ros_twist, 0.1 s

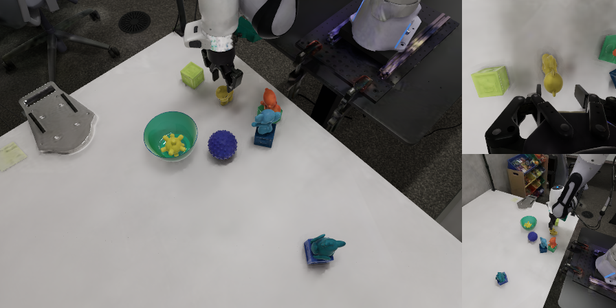R 420 -217 100, -1 0 -100, -2 100 0, 59. Camera 805 234 826, -30 -33 -90, -73 69 -1

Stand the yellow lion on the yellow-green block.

twist: {linear: {x: 0.000, y: 0.000, z: -0.066}, angular: {x: 0.00, y: 0.00, z: 0.00}}
gripper: {position: 0.060}
